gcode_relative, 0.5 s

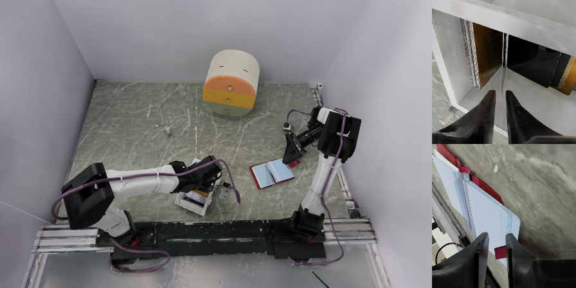R 291 -312 21, -25 76 -61, 18 -58 -80, 19. L 206 54 72, 42 -28 -86, -80 33 -50, 9. Camera -175 35 938, 51 -5 -86, -3 -100 4

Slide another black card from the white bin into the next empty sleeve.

T1 G91 G1 X0.0 Y0.0 Z0.0 A0.0 B0.0 C0.0 S19.5
T2 G91 G1 X6.0 Y-2.9 Z-16.3 A0.1 B-0.1 C-0.3 S8.4
